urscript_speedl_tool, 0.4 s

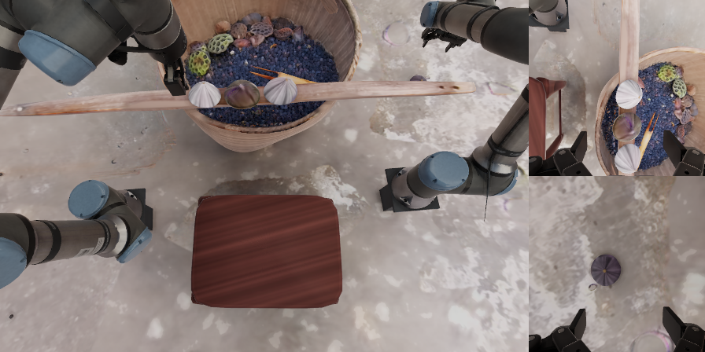R 680 1061 863, -1 100 0, -96 0 27, 87. L -181 577 419, -2 97 23, -8 -24 97, 87. Camera 1282, -1 96 29, 100 1 0

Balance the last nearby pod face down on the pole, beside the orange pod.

speedl(in_tool([-0.019, -0.025, 0.191, 0.00, 0.00, -0.01]), a=5) # right
rq_move(0) # right
speedl(in_tool([0.000, 0.000, 0.000, 0.00, 0.00, 0.00]), a=5) # left
rq_move(0) # left
